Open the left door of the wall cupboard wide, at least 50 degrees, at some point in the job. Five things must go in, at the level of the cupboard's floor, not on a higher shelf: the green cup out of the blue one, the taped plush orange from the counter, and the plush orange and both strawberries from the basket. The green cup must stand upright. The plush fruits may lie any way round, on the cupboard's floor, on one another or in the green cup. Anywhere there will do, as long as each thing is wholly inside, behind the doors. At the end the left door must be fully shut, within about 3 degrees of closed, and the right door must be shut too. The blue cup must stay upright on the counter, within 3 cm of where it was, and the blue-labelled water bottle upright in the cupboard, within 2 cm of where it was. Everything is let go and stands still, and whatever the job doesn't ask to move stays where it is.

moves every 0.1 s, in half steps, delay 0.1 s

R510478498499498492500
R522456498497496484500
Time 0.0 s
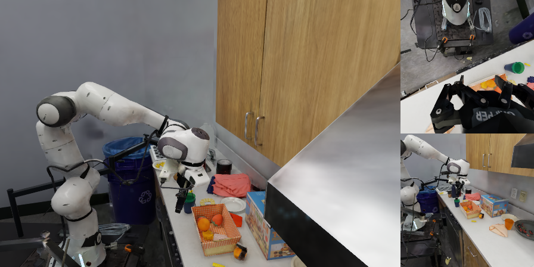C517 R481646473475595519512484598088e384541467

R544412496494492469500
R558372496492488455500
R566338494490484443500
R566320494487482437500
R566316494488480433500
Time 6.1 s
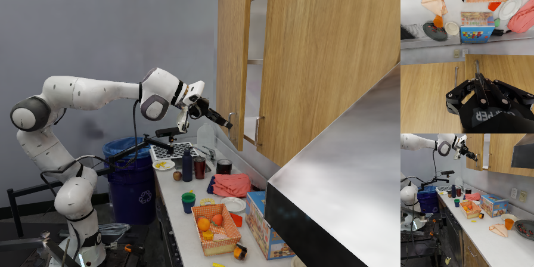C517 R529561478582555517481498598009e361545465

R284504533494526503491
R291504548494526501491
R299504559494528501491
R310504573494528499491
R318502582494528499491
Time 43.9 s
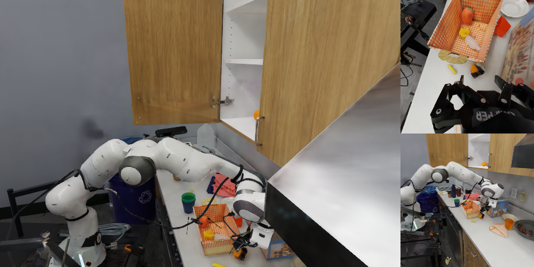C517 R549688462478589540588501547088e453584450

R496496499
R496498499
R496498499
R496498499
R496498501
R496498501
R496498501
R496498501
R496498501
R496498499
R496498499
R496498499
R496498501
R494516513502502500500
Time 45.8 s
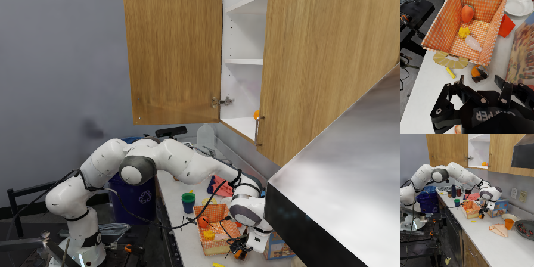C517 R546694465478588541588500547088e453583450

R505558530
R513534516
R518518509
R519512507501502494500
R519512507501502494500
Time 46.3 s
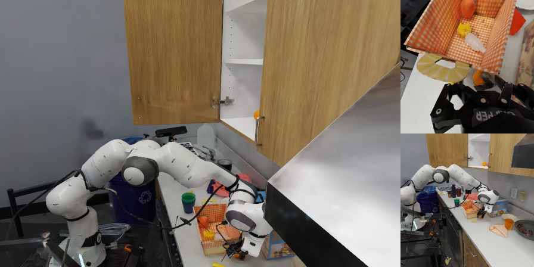C517 R544703470478589541588501547088e454585452

R516512507
R511510506
R507508505
R504504501
R504500499
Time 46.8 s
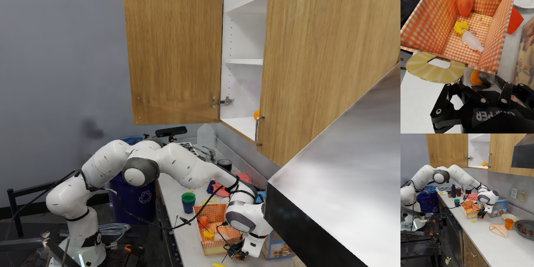C517 R545704471480589541589499546088e454585452

R504498499
R504498499
R504498499
hold
hold
hold
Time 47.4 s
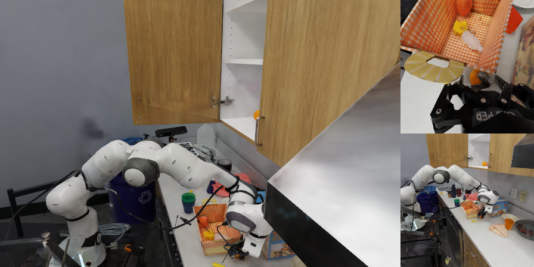C517 R546704471480589541589498546088e454586452

hold
hold
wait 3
R498498500500500502460
R498498500500500502460
R498498500500500502460
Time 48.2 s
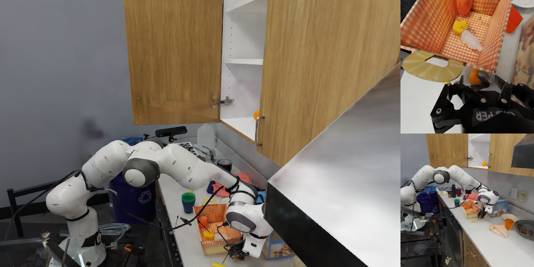C517 R546704471481589541589498546087e455586452

R498498500500500502460
R498500500500500500460
R496502501500500500460
R498502498500500500460
R498502498500500500460
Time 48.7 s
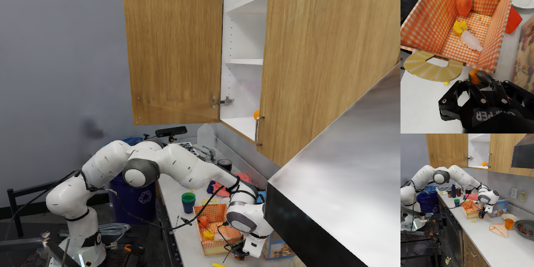C517 R546704471480589541589498546048e455586452

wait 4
R502480487
R508462474
R514426453
R520396433
R507372415491496496490
R491362404484494493490
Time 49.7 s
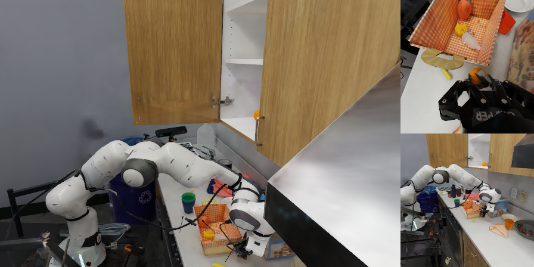C517 R548696466480588542589498546048e453584451

R447370400469488485490
R410382396456484482490
R380378418445476475490
R367370441439470468490
R381352491443462466490
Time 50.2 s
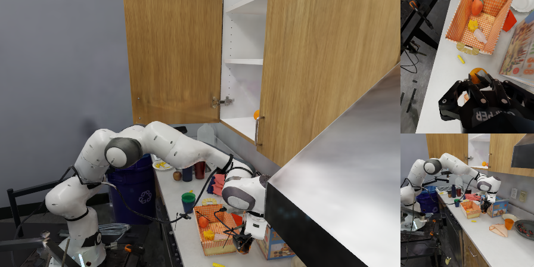C517 R545676450486595529586497551048e444570451

R396340529447456465490
R422338563455454465490
R447342577461452464490
R467350585466452468490
R481358589470452469490
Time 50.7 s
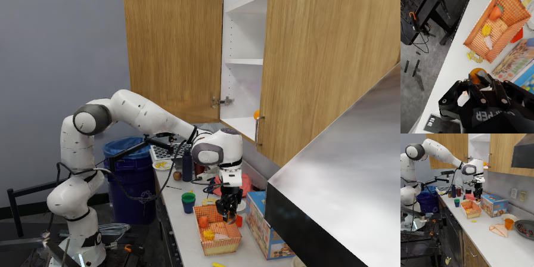C517 R531645458505600498568498573048e413546465

R492362591472454468490
R500362591476454468490
R501360593477452465490
R501358593477452465490
R497356594479450463490
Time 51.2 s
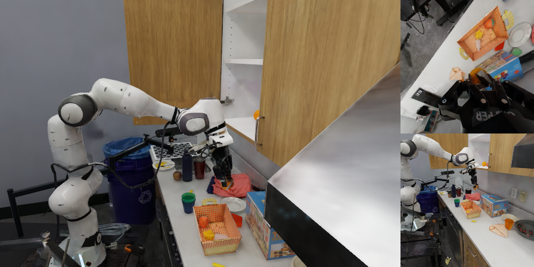C517 R531620479524597492544497590048e396542471

R495354596481450463490
R493352597483448460490
R490352599485448460490
R486352602489446459490
R480354605493444459490
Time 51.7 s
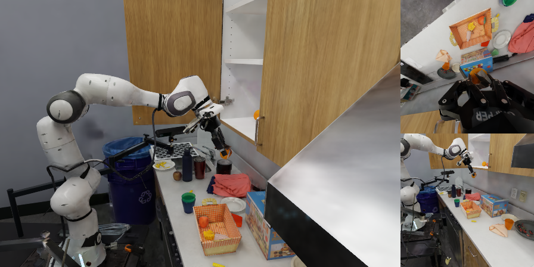C517 R530594500547588496512498599048e384541473

R484356613499442460490
R490360616503440459490
R523378616505446462490
R555396614506452466490
R598434604506466477490
